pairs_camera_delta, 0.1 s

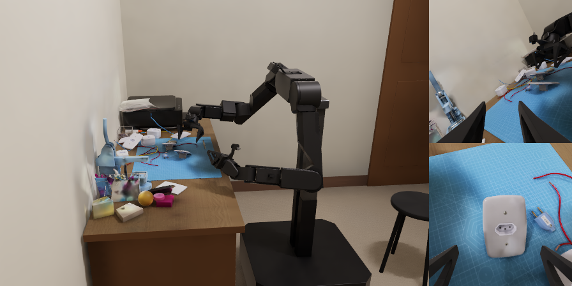R -146 -22 2115, -24 91 -35, -96 -16 25, 99. L -13 47 1794, -68 -52 51, 51 16 85, 40. Camera 803, 0 -94 -34

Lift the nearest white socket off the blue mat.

R: position x=-21 y=+8 z=+10 rotation rx=+3.8 ry=-4.4 rz=-6.4 grip=+1 | L: position x=+1 y=-8 z=+22 rotation rx=-3.9 ry=+6.7 rz=+12.2 grip=+1
